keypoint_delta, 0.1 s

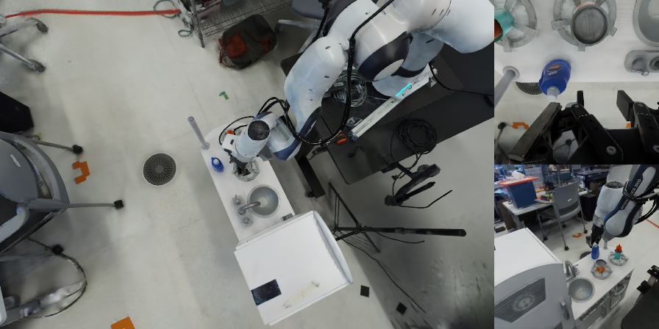R -54 1057 253, -26 96 -11, 41 1 -91, 46. Camera 1256, 0 97 24, 100 0 0

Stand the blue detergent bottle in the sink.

R470500528501501500499500500
